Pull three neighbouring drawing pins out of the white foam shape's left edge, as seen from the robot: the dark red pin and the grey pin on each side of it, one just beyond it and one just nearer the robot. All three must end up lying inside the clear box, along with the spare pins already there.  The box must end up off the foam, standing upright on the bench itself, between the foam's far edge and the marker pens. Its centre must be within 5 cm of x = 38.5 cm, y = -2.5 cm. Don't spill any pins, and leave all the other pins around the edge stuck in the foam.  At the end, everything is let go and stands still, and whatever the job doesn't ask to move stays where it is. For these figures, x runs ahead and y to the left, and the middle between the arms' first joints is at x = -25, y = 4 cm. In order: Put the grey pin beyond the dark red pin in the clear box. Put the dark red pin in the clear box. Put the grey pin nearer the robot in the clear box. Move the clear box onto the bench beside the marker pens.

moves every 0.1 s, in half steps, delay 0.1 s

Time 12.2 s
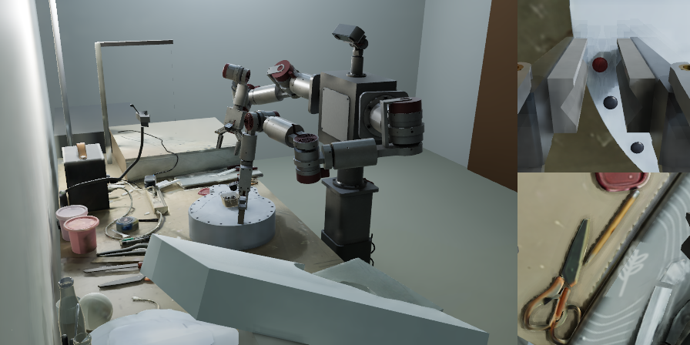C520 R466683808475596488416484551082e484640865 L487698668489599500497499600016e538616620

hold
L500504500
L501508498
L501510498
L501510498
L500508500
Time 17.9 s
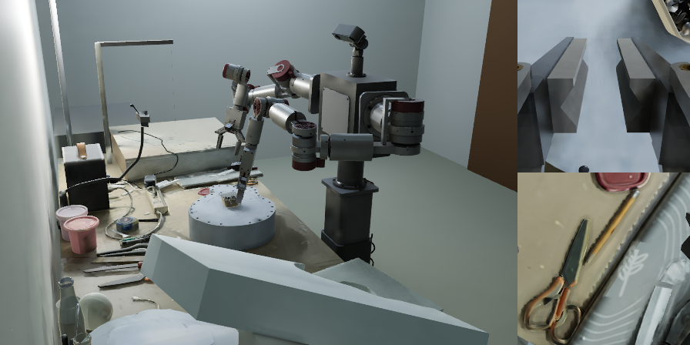C520 R466683808475596488416484551082e484640865 L487688683482598507508495600017e537609625

L536542402491478484500
L524548441495488492500
L510548472
L505528491
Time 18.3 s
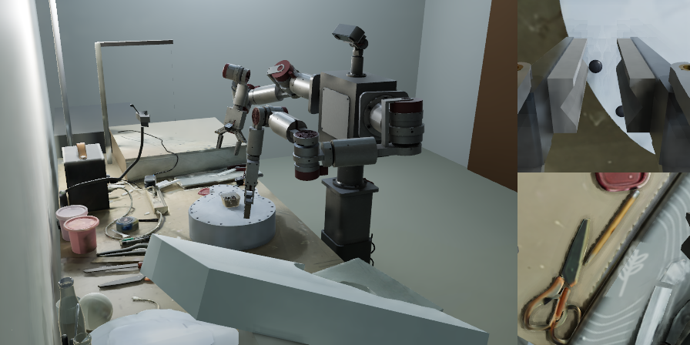C520 R466683808475596488416484551082e484640865 L492695670489599501498499600017e537612617

L501510496
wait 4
L501504498
L501510498
L503512499
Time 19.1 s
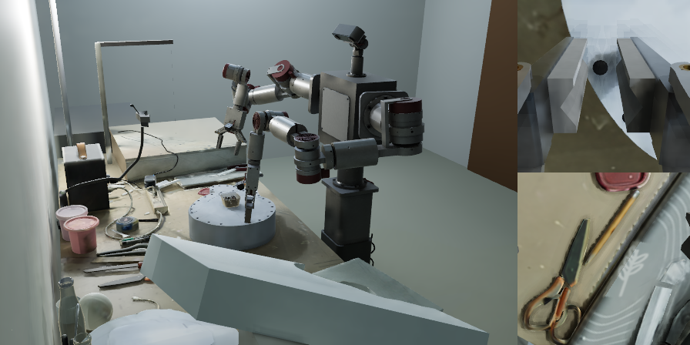C520 R466683808475596488416484551082e484640865 L493699669489599501498499600017e538614616

L503510499
L501508498
L500508500
L500504500
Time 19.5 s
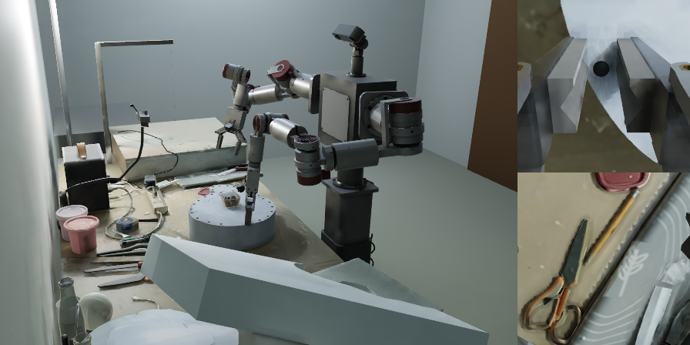C520 R466683808475596488416484551082e484640865 L493700669489599501498499600017e538615616

hold
hold
hold
L500502500500498500491
L500502500500498500491
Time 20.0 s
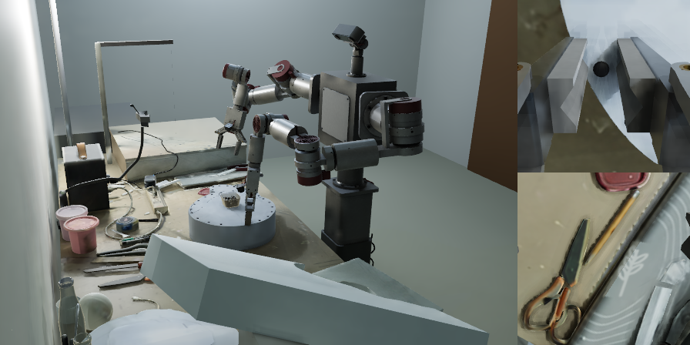C520 R466683808475596488416484551082e484640865 L493700669489599501498499600015e538616616

L501500498500500500494
hold
hold
hold
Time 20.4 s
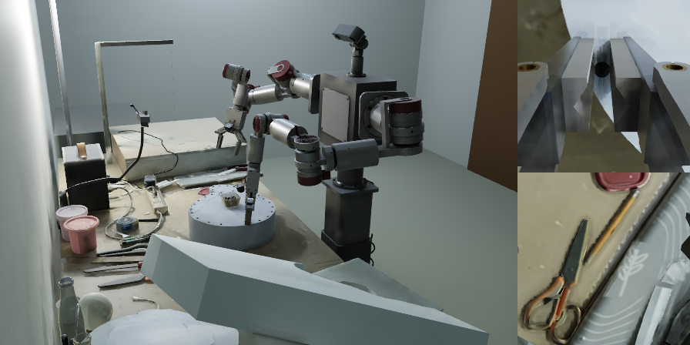C520 R466683808475596488416484551082e484640865 L493700669489599501497499600009e538615616

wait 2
L500500500
L500496500
L502488501
L500482500
L497478509
L494474517
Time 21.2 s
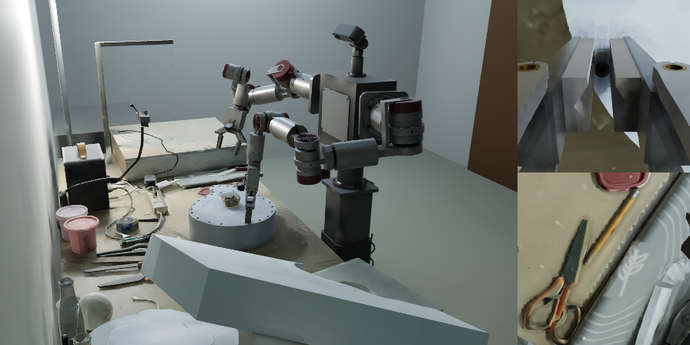C520 R466683808475596488416484551082e484640865 L492698669489599501497499600008e538614616

L495484513
L498494506
hold
hold
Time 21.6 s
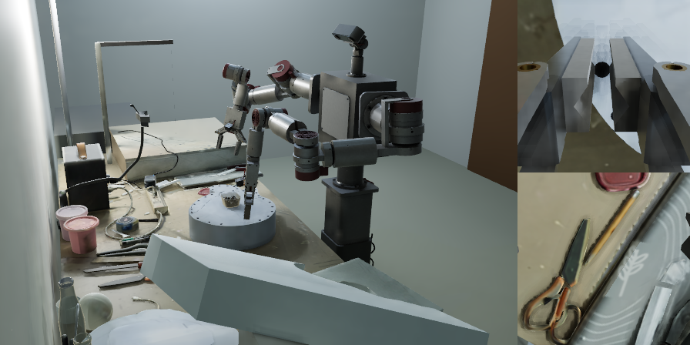C520 R466683808475596488416484551082e484640865 L492696671489599501497499600008e537612619

hold
L491482518503506503500
L483464536505512508500
L470456566508516513500
L460454587509522516500
L454470604510524519500
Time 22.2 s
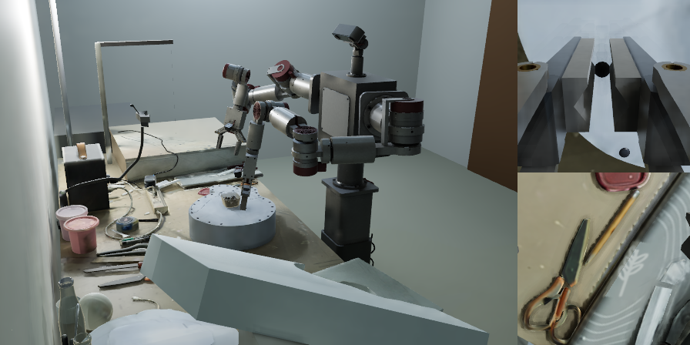C520 R466683808475596488416484551082e484640865 L486688683481598507510494599008e537609624

L451488612510524519500
L455500605509520516500
L460506598508516513500
L475518570504510508500
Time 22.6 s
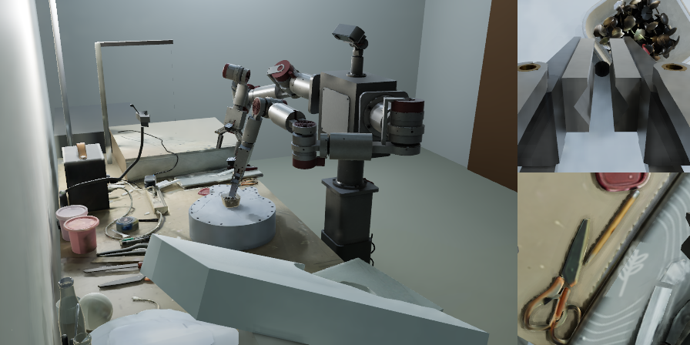C520 R466683808475596488416484551082e484640865 L477686702472595517524490597008e538609634

L486526544
L495518519
L503506510
hold
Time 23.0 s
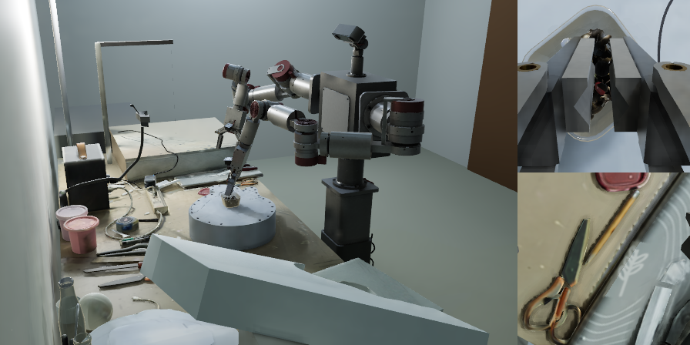C520 R466683808475596488416484551082e484640865 L474689710470594518527490596008e539610644

hold
hold
L500500500500500500509
L500498500500500500509
L500500500500500500507
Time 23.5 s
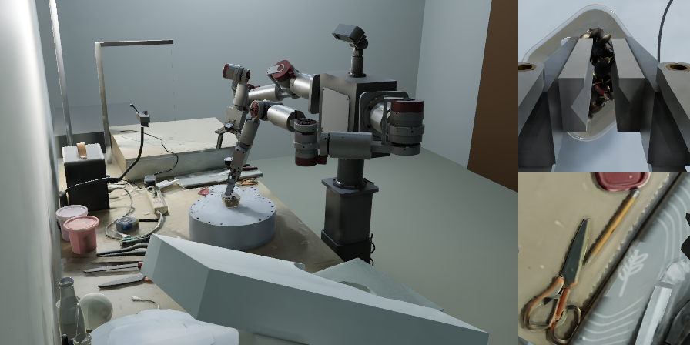C520 R466683808475596488416484551082e484640865 L474689710470594518527490596013e539610644

hold
hold
hold
R502496477496506501500 L506478494
R504492455491510501500 L514458486
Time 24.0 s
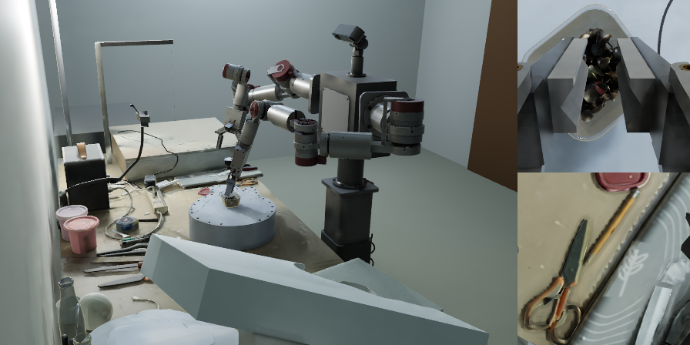C520 R467683807475596488417485554082e483640861 L475688710471594519527489596017e539609641

R507486417486516503500 L531442462
R509482393481522506500e448500398 L546438442
R511476370476522506500e449490383 L561454420
R509474365476522508500 L573474410e499494380
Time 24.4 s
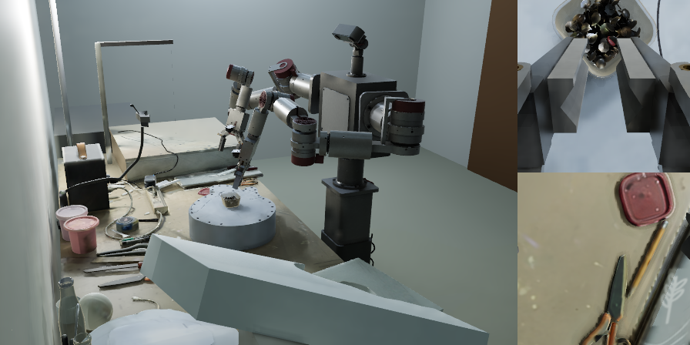C520 R468680787470593480429492570082e476642842 L486677700470594519527489596017e537606626

R513478360476522508500 L578486403e508502384
R517482359476524506500 L580486402
R517486359476526506500 L575488410
R516488361476524508500 L567490420
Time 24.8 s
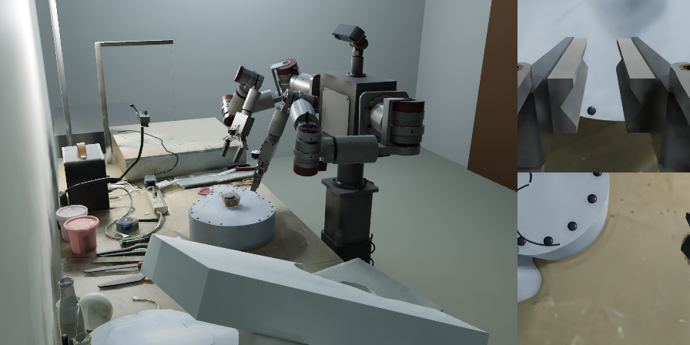C520 R470677759460587472446502584082e474643816 L503674682470594519527490596017e539606606

R518492362476524506500 L549494441
R518496362476526506500 L535496457
R517500372481520506500 L516498478
R516500385486512503500e556518422 L503500492
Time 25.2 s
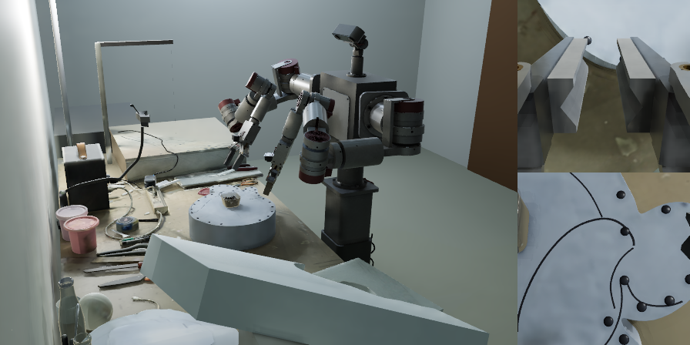C520 R472677735451581468461513591082e479644797 L510673673470594519527490596017e542607596

R513502417493506502500e550522444 Le499512502
R516506444 Le499512504
R508502471
R503500491e511506493
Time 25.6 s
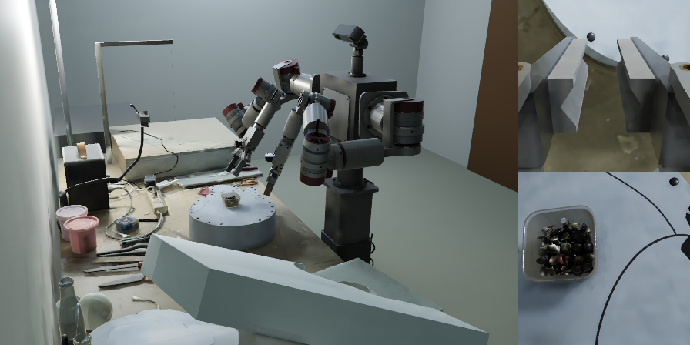C520 R475677719449579466465517592082e486646786 L510673672470594519527490596017e542608596

Re507506498
hold
hold
hold
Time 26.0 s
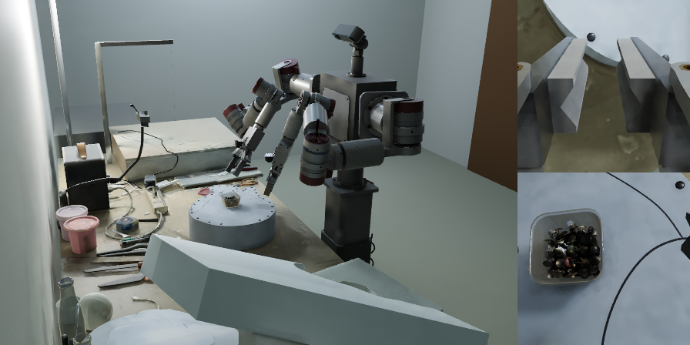C520 R474676719448578466465517592082e487646786 L510673672470594519527490596017e542609596

R497512497500502500460
R496526494500502500460
R495542492500502500460
R495552492500504500466e539552516
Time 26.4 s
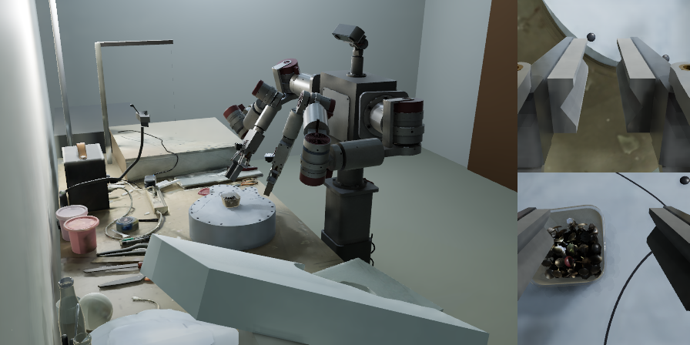C520 R474680718448578466465517592045e488648787 L510673672470594519527490596017e542609596

R495550492501502498480e545554516
R503550492501502498492
R500538494
R499528496
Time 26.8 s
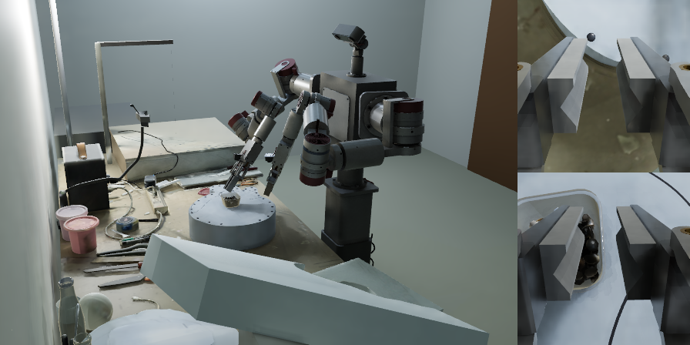C520 R472689716447578467467517593018e494656790 L510673672470594519527490596017e542609596

R499514497e517518506
R500504500e516514504
R504502501
hold
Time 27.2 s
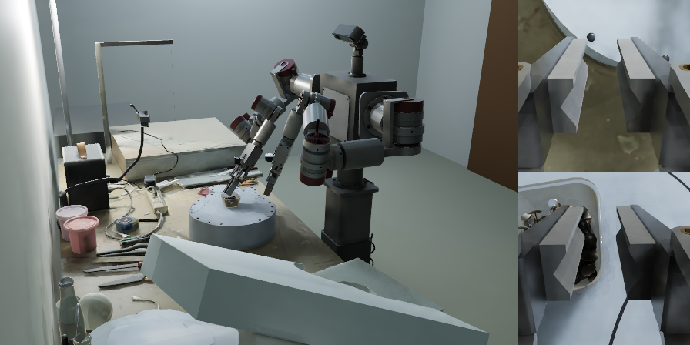C520 R472692716447578467467516593018e496659791 L510673672470594519527490596017e542609596

hold
hold
R500500500501500498482
R500500500501500498482
R500500500500500500493
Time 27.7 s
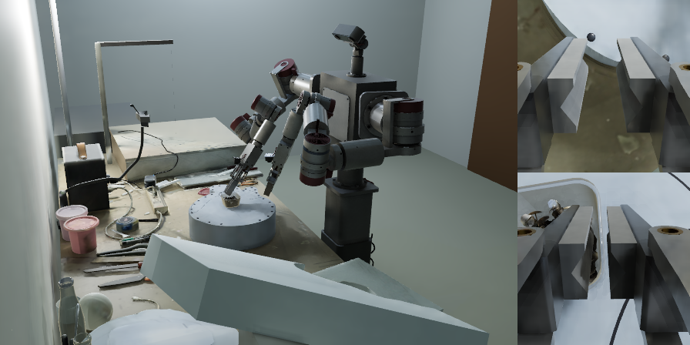C520 R472692715447578467467517593005e497659791 L510673672470594519527490596017e542609596

hold
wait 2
R500496500
R500490500
R500482500
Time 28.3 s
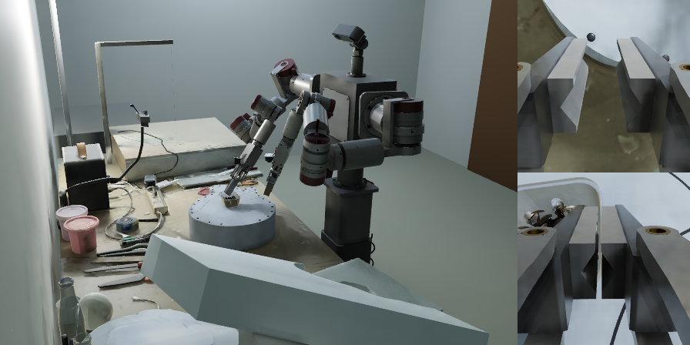C520 R472692716448579467467517593002e497659790 L510673672470594519527490596017e542609596

R500476500e513500488
R501484498e516506491
R503496499
hold
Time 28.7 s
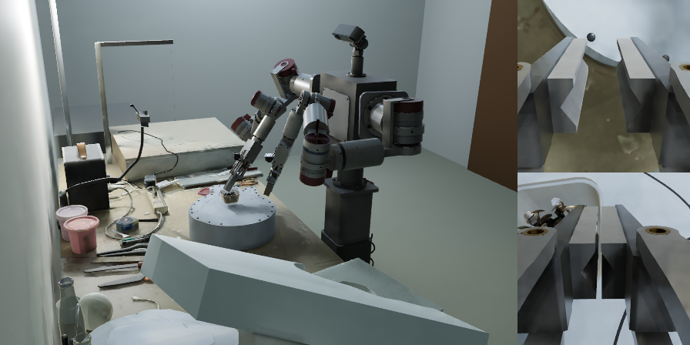C520 R472688715447578467467517593002e498658789 L510673672470594519527490596017e542609596

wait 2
R486496493498494499499
R472494488500488500499
R450490484500484500499
R438486477500480500499e478496524
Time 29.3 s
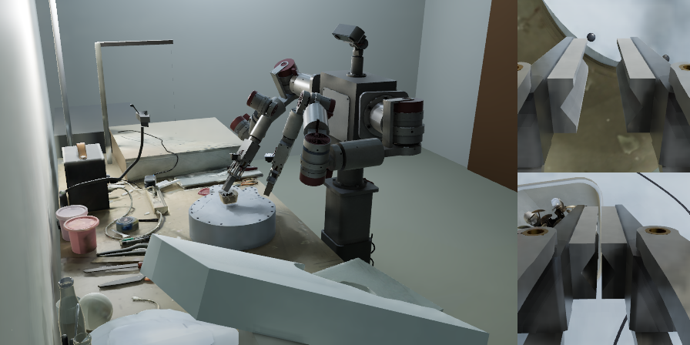C520 R468688713451579463459516590002e495658791 L510673672470594519527490596017e542609596

R418486473498476499499e475494529
R410492467498472499499
R397494467498468499499
R392494463498466499499
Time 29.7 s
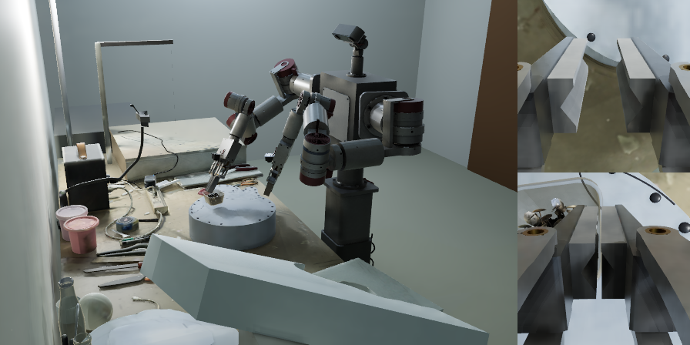C520 R453686707459579455442516580002e489655796 L510673672470594519527490596017e542609596

R388494462498468499499
R388494462498468499499e469452485
R394508464497472497499e479450469
R405526461497478497499
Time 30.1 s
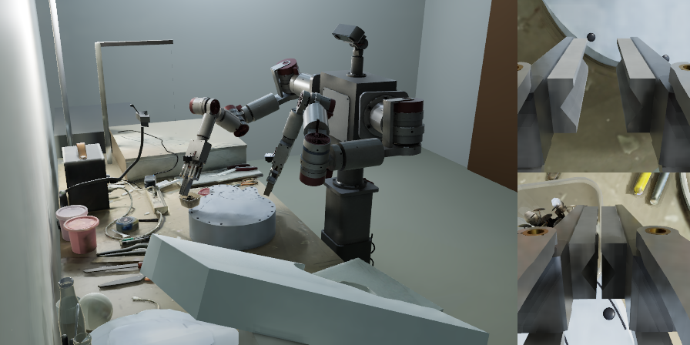C520 R427688699474580445421515559002e481646796 L510673672470594519527490596017e542609596

R438558471499490497499
R466584481
R488592491
R501592498
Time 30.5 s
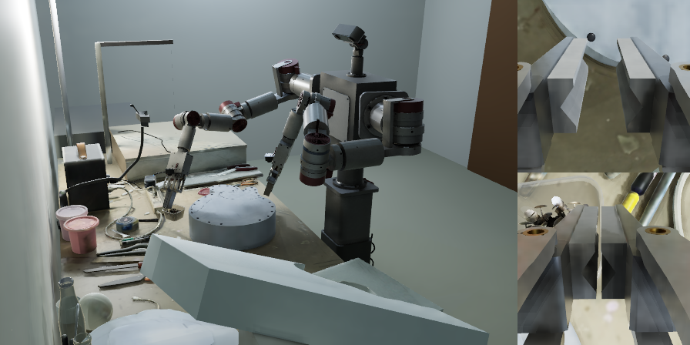C520 R418699694477579443418516555002e480641791 L510673672470594519527490596017e542609596

R503576499
R504562499
R503542499
R503528499
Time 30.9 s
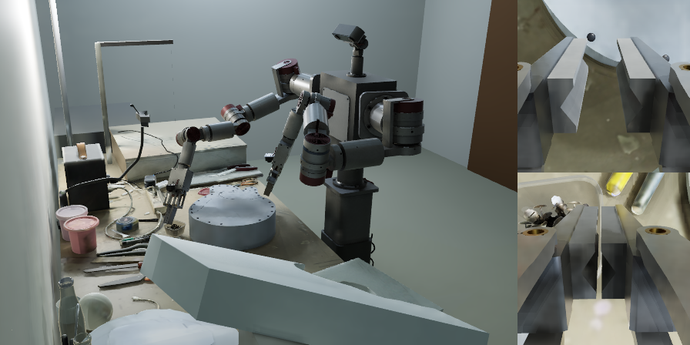C520 R418714694477579443418516555002e483644790 L510673672470594519527490596017e542609596

R501512498
hold
hold
hold
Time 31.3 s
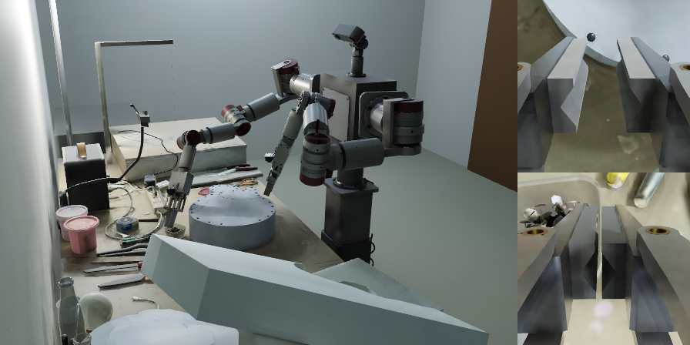C520 R418716694478579443419517555002e483645790 L510673672470594519527490596017e542609596

R499500502500500500540
R500500500500500500540
R497484501500500500540
R496466501500500500540
R498436506499500502528
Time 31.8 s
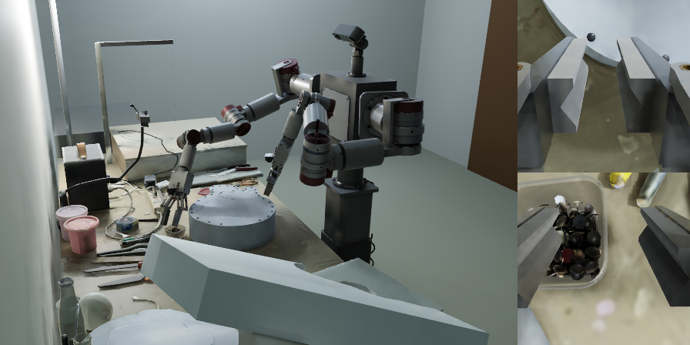C520 R419715694478579443419517555051e483645790 L510673672470594519527490596017e542609596

R501414509499500502515
R513412524
R524414532
R525440530e505514515
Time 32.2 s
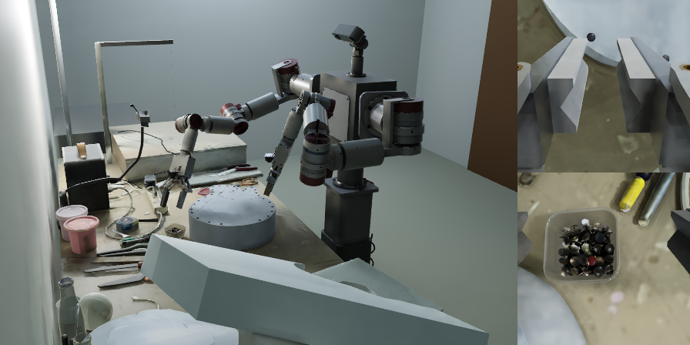C520 R421697696477579442418517555072e481644794 L510673672470594519527490596017e542609596

R520462526e511514504
R514486514
R505496504
hold
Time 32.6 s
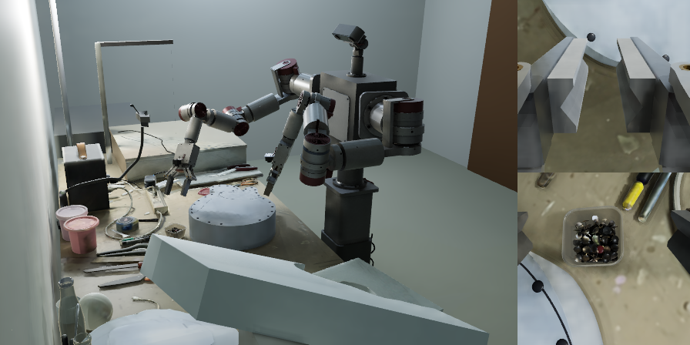C520 R424690700477578442418516555072e482646796 L510673672470594519527490596017e542609596

hold
hold
hold
hold
